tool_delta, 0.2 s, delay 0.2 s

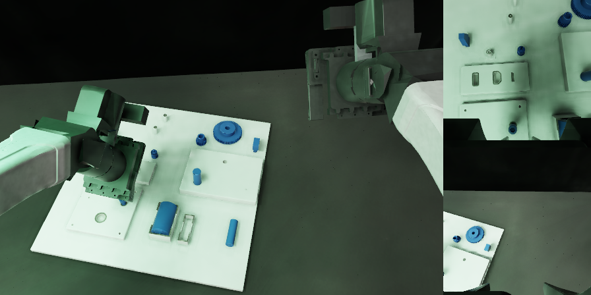R 181 502 478, -10 69 71, 99 2 13, 70. L -177 655 412, 13 89 45, 97 -2 -25, 29. Camera 717, 0 78 63, 100 0 0

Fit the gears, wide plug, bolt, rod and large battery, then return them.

R500500500500500500499 L502491503501504501499
